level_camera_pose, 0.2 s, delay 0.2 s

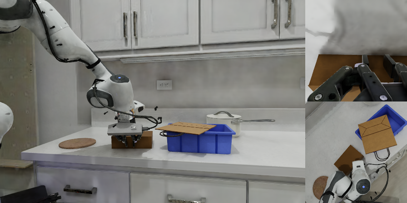R -109 240 852, 3 87 50, -100 2 4, 26. Camera 267, 0 5 100, 100 2 0
R473560463503587550400502504026

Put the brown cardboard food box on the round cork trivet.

R472553466502587549400500504026
